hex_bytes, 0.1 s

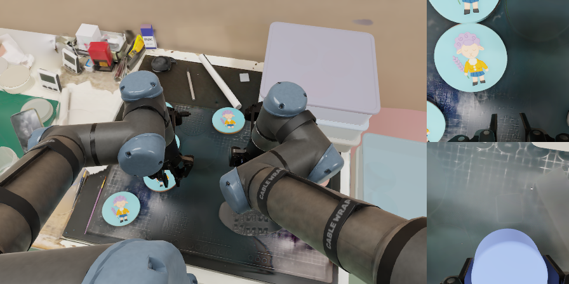R 103 809 425, -11 99 4, 99 11 1, 74. L -104 789 381, 10 98 -15, 99 -10 0, 27. Camera 875, 0 85 53, 100 0 0

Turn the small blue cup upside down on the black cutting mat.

80280D80A7EA7F98006D47FE7FF807816816812B14
